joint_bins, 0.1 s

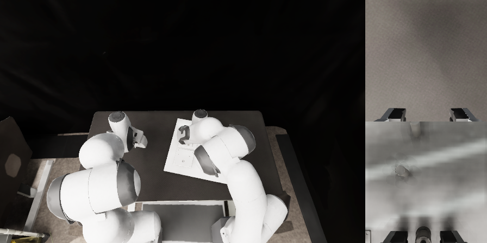R joints 38 37 -18 -121 26 155 59, 536 -75 24, 0 0 -100, -24 -97 0, 29. L joints 4 -4 4 -151 0 147 67, 423 311 181, 0 0 -100, -24 -97 0, 39. Camera -81 49 1200, 54 -2 -84, -3 -100 1

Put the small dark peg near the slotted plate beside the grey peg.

128 128 128 128 128 128 128 99 128 128 128 128 128 128 128 130
